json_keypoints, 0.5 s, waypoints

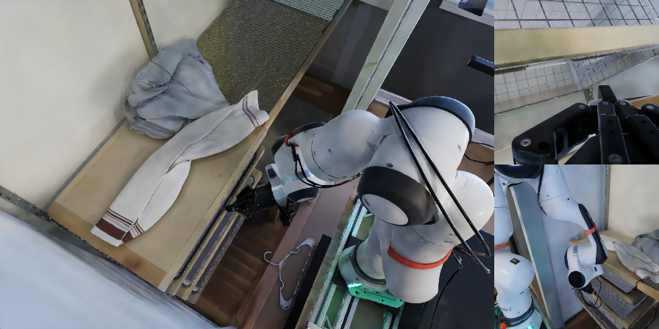R 452 38 -68, 72 51 -47, -39 86 33, 0. Camera 247 318 920, 20 -40 -89, -89 -45 0
{"arm": {"points": [366.2, -23.0, -11.5, 456.3, 29.4, -71.7, 448.3, 46.9, -65.0]}}

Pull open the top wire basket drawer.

{"arm": {"points": [412.7, -31.4, -51.0, 506.2, 19.6, -107.1, 498.0, 37.0, -101.4]}}
